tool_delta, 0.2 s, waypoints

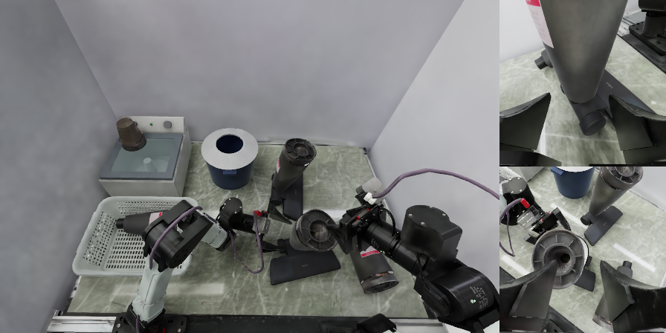R 229 531 266, -49 40 78, 82 -9 56, 63. L 133 760 323, 96 -2 -26, -25 22 -94, 87. Camera 867, 2 78 63, 100 -2 0

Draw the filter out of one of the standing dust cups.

R494499516502500503501 L488499527502497495499
